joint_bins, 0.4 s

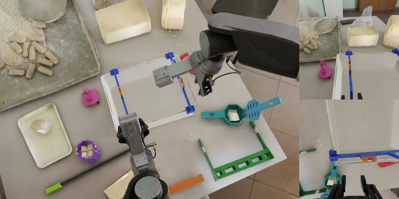R joints 111 47 -124 -95 35 48 63, 427 -232 151, -1 -1 -100, 98 -18 -1, 30. L joints 3 3 47 -117 -30 42 58, 414 -3 126, 84 -7 -53, -7 -100 2, 27. Camera 181 27 968, 30 -12 -94, -38 -93 0

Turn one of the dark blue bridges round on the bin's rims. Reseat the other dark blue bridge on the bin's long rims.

126 110 130 146 130 117 134 108 128 128 128 128 128 128 128 93
